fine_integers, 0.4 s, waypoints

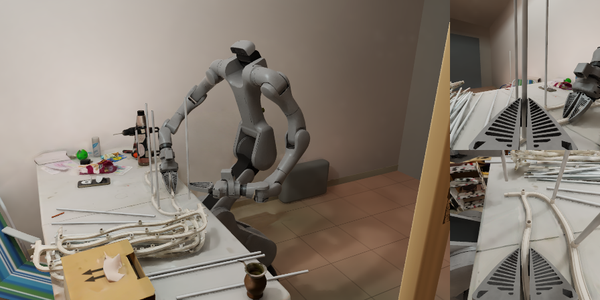R 198 -150 19, 23 66 -71, 94 -33 0, 15. L 206 76 136, 70 -72 -1, -72 -70 -1, 9. Base. Camera 1038 1577 941, -53 -78 -34, -83 56 0
19761,-14975,1889,-20827,-14847,-8630,1497,20612,7646,13647,17595,-7519,17534,896,0,0,0

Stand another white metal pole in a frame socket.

19747,-14981,1896,-20851,-14844,-8607,850,21979,-5498,12608,17237,-7821,17206,0,0,0,0
